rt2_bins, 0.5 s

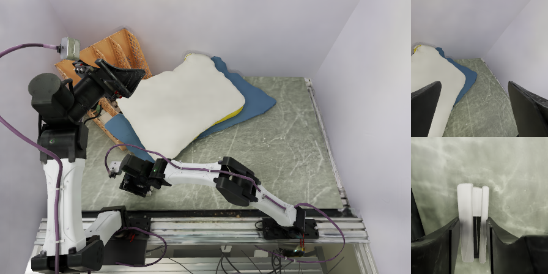R 151 269 25, 8 61 -79, 99 -15 -2, 34. L 287 213 505, 84 -53 12, -51 -70 50, 91. Camera -182 40 963, 52 -3 -85, -1 -100 4

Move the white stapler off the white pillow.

0 128 128 127 127 128 128 61 128 128 128 128 128 128 1
